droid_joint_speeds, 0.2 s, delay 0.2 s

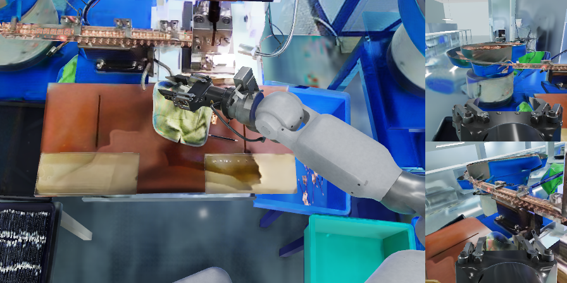R joints -20 23 -27 97 74 -11 -13, 613 -183 86, 70 63 -35, 62 -77 -15, 44. L joints 76 -45 -49 -122 -49 34 8, 534 307 158, 92 -29 -26, -31 -95 -1, 88. Camera 146 -63 866, 34 -20 -92, -37 -93 7

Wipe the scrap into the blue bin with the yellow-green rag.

[-0.12, -0.20, 0.12, -0.31, -0.17, 0.17, -0.92, 0.57, 0.00, 0.00, 0.00, 0.00, 0.00, 0.00, 0.00, 0.00]
